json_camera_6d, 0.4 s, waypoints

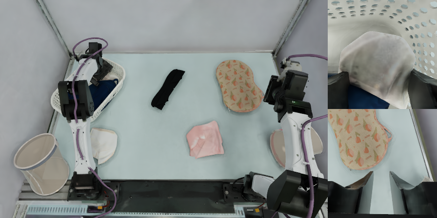R 419 -56 887, 22 -37 90, 97 21 -15, 28. L -320 -165 1189, -26 6 96, 59 -78 21, 77. Camera 963, -2 -51 -86
{"right": {"position": [0.419, -0.056, 0.887], "rotation": [0.135, -0.906, -0.401, 0.966, 0.211, -0.152], "gripper": 0.028}, "left": {"position": [-0.320, -0.165, 1.189], "rotation": [-0.765, -0.621, -0.172, 0.589, -0.782, 0.205], "gripper": 0.077}}

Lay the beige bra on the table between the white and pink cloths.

{"right": {"position": [0.420, -0.056, 0.887], "rotation": [0.140, -0.908, -0.396, 0.964, 0.216, -0.153], "gripper": 0.028}, "left": {"position": [-0.320, -0.170, 1.187], "rotation": [-0.763, -0.621, -0.180, 0.593, -0.783, 0.189], "gripper": 0.037}}
